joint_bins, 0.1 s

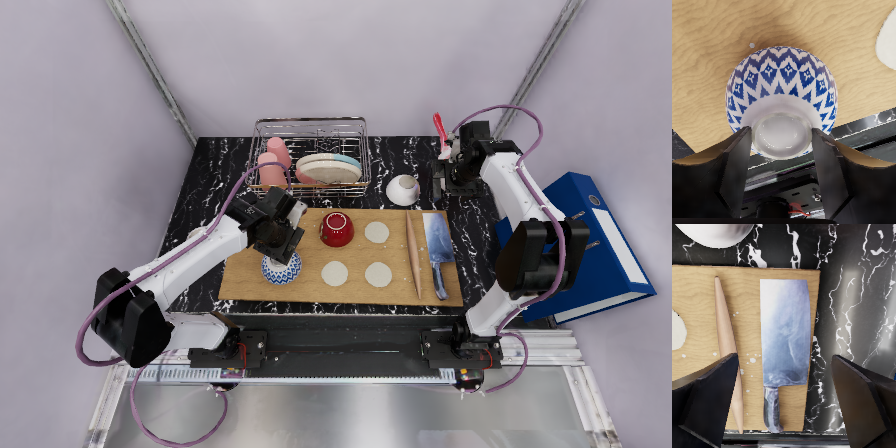R joints 1 99 86 -55 0 0, 375 -299 160, 40 1 -92, 1 -100 0, 77. L joints -34 77 58 -54 -4 -6, 215 174 121, 29 -11 -95, -45 -89 -4, 50. Camera -121 11 854, 51 1 -86, 0 -100 -1

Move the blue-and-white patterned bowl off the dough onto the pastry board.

128 128 128 128 128 128 227 140 124 125 126 131 138 99
